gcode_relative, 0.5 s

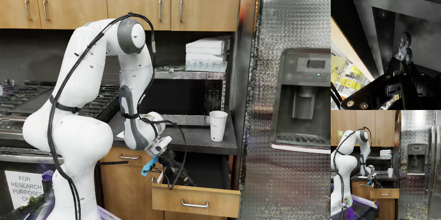R 451 -118 -62, 13 -77 -62, 85 41 -33, 7. Camera -383 -598 608, 76 55 -35, 59 -81 0

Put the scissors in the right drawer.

G91 G1 X-2.4 Y4.3 Z-7.5 A0.0 B0.0 C-0.2 S0.3
